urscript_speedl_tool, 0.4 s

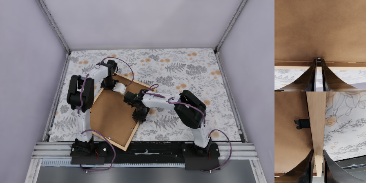R -8 933 316, 1 100 -2, 90 -2 -45, 15. L -223 938 550, -3 100 1, -37 0 -93, 7. Camera 959, -2 87 49, 100 2 0

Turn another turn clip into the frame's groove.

speedl(in_tool([0.122, 0.012, -0.003, 0.01, 0.00, -0.45]), a=5) # right
rq_move(255) # right
speedl(in_tool([-0.022, 0.001, 0.001, 0.00, 0.00, -0.42]), a=5) # left
rq_move(255) # left
